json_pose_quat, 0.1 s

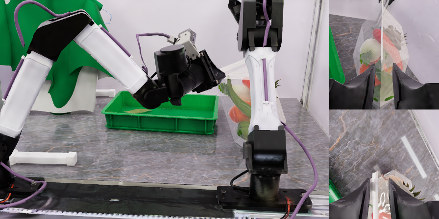R 499 -343 237, 49 -48 -73, -53 -83 19, 25. L 275 -205 220, 87 -48 12, -48 -75 45, 21. Camera -733 -149 489, 93 8 -35, 9 -100 0
{"right": {"position": [0.499, -0.343, 0.237], "rotation": [0.185, 0.901, -0.229, 0.319], "gripper": 0.025}, "left": {"position": [0.275, -0.205, 0.220], "rotation": [0.352, 0.663, -0.011, 0.661], "gripper": 0.021}}

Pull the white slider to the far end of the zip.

{"right": {"position": [0.500, -0.344, 0.242], "rotation": [0.184, 0.898, -0.230, 0.327], "gripper": 0.026}, "left": {"gripper": 0.022}}
